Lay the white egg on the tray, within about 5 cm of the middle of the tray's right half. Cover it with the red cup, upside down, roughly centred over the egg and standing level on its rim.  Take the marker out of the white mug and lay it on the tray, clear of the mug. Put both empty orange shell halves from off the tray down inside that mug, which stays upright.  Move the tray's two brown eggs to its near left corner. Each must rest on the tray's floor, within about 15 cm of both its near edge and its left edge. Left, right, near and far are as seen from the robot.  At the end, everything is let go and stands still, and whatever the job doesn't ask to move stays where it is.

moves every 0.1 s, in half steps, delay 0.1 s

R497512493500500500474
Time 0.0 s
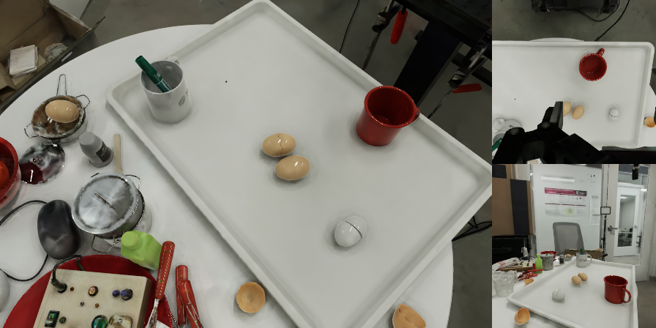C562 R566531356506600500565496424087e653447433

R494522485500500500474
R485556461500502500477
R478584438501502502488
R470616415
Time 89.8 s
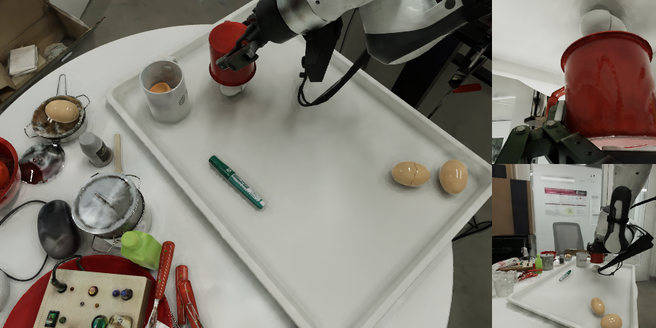C562 R490620370438575525462500407081e602499343

R497574499
R493576503
R490564502
R487554501
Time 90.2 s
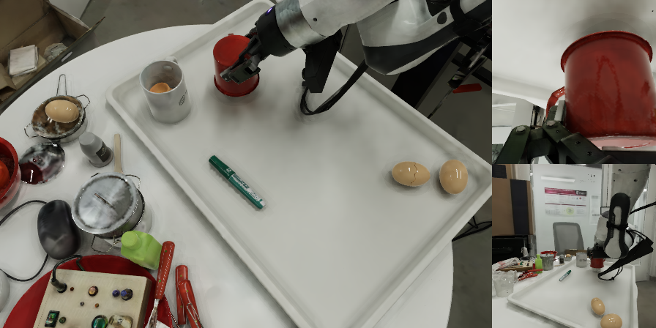C562 R491629370441576525462501408081e600503343

R488542498
R488534498498498505490
R490526498498498505490
R491520499498498505490
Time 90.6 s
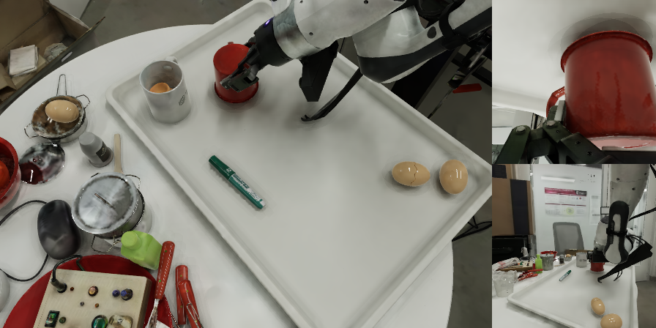C562 R491633370440576526462501408081e599507342

R493516499498498505490
R494512501
R494512501497498503514
R496512500497496503506
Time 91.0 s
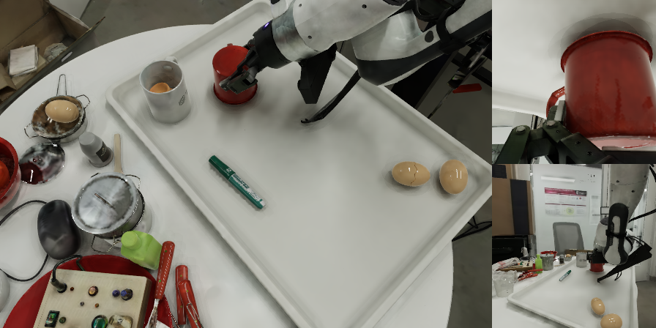C562 R490633370440576526461501408081e599508342

R496510500497498503506
R496508502
R496506502
hold
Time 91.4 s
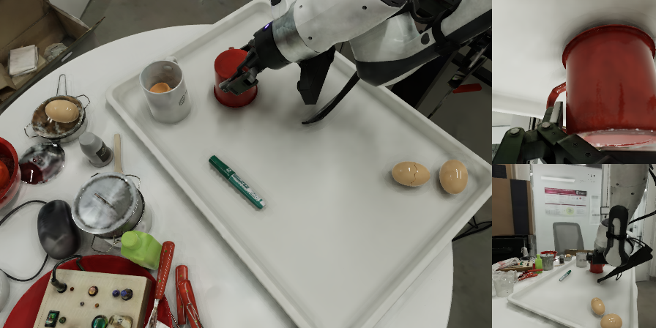C562 R490635370439575525462499407087e598509342

hold
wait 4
R510496498
R517492493
R530488489
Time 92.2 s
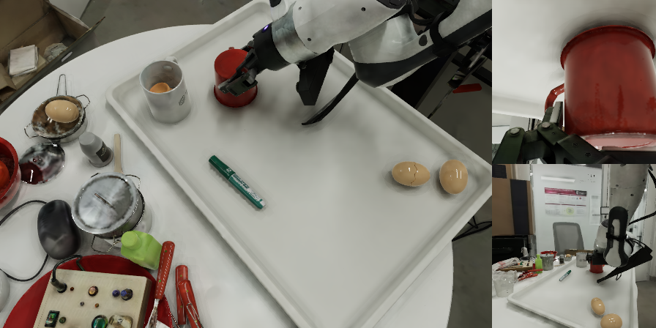C562 R490635370439575524462499407087e598510342

R541482484
R552476484
R558470484
R557444486
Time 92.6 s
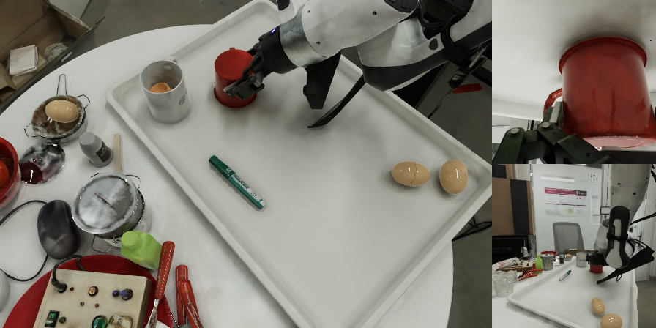C562 R494634367438575524463499407087e602508341

R554418490
R540388496
R532368504
R526386511501502493500
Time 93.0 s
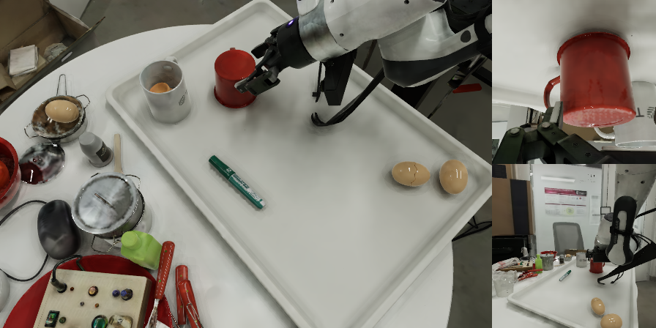C562 R497623364435573523464497407087e609502340

R528410514502502490500
R528446514502502488500
R527472512502502490500
R524488511502502490500
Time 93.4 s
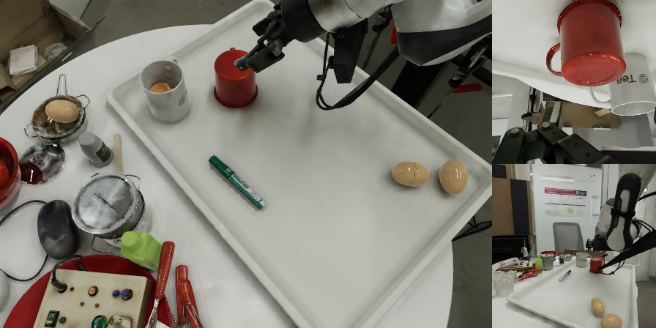C562 R498612364436573523463496407087e613493342

R522492510505500491500
R519494509505500491500
R517492508503500492500
R513492505502500495500
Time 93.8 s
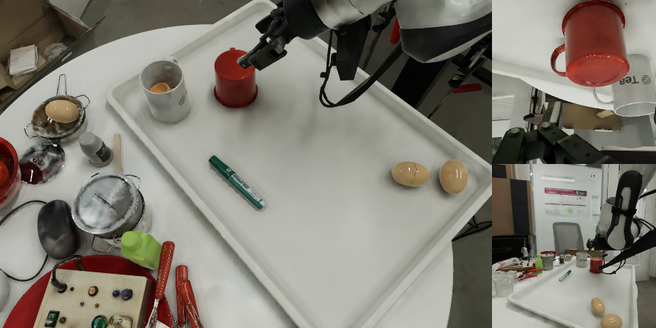C562 R499613365437574524463498407087e614491342

R510492502
R505494502
hold
hold
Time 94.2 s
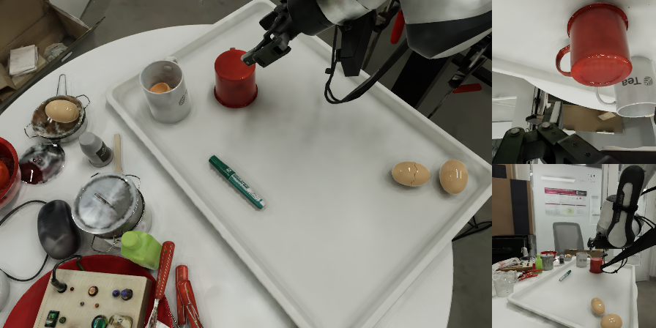C562 R501611366438575524462499407087e615490343

hold
hold
hold
hold
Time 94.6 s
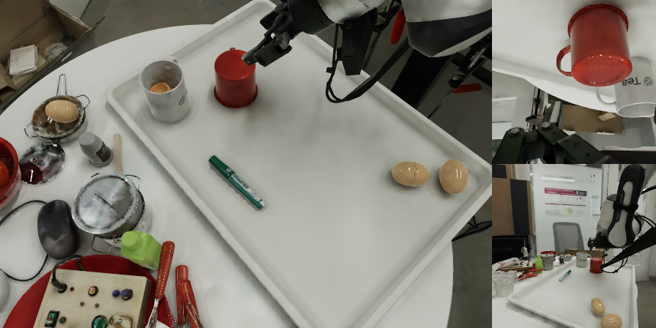C562 R501611365439575524463499407087e615489343

hold
hold
hold
hold
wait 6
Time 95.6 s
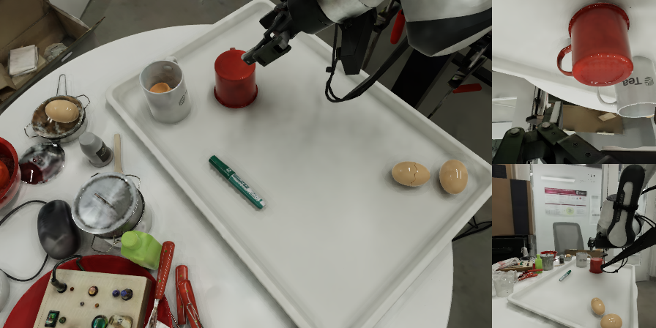C562 R501611366439575524463499407087e615489343

hold
hold
hold
hold
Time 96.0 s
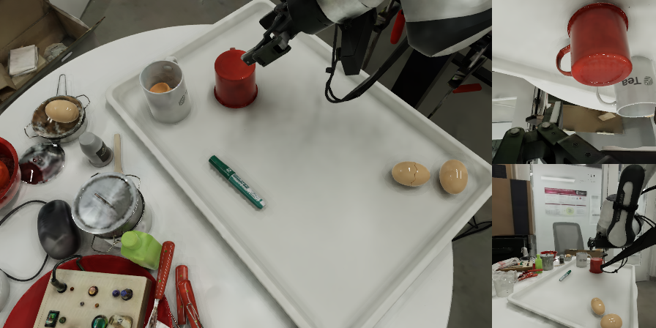C562 R501611366439575524463499407087e615489343

done
